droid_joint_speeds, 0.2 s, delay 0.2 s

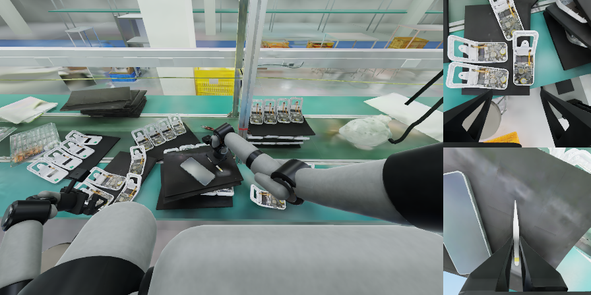R joints -22 -17 -30 -60 -5 70 -15, 547 88 96, 18 23 -96, 64 -76 -6, 12. L joints 36 44 52 -111 3 40 -67, 341 543 134, 51 -14 -85, -25 -97 0, 88. Torso joints 701. Base. Camera 65 57 702, 70 0 -72, 0 -100 0

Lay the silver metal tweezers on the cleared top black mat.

[0.01, 0.00, 0.00, -0.10, 0.00, -0.01, 0.01, 0.67, 0.00, 0.00, 0.00, 0.00, 0.00, 0.00, 0.00, 0.01, 0.000, 0.000, 0.000, 0.00]
